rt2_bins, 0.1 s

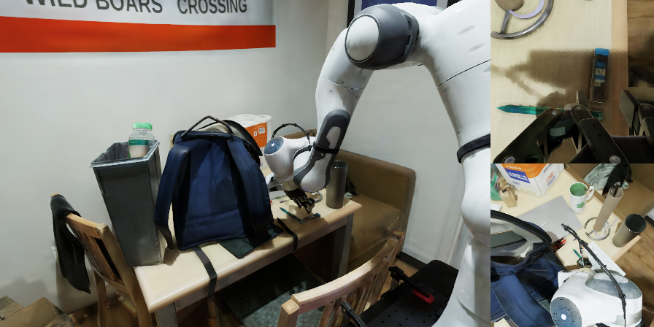R 573 -136 66, 9 -53 -84, -100 -4 -8, 40. Camera -61 516 588, 80 -49 -35, -54 -84 -4

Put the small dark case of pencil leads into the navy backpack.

0 128 126 124 129 128 128 137
